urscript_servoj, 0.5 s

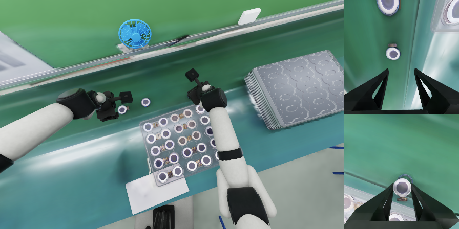R joints -27 10 -13 -73 -20 55 -49, 614 -160 9, 36 29 -88, 61 -79 -1, 41. L joints -68 27 -81 -65 21 42 -51, 509 203 47, 0 1 -100, -94 -33 0, 61. Camera 348 -59 589, 26 0 -97, 0 -100 0
servoj([-0.4661, 0.1667, -0.2238, -1.2817, -0.3485, 0.9591, -0.8536]) # right
rq_move(138) # right
servoj([-1.1874, 0.4767, -1.4052, -1.1263, 0.3583, 0.7334, -0.8973]) # left
rq_move(83) # left

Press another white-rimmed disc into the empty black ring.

servoj([-0.5068, 0.1117, -0.1825, -1.1325, -0.3825, 0.8651, -0.8450]) # right
rq_move(156) # right
rq_move(79) # left
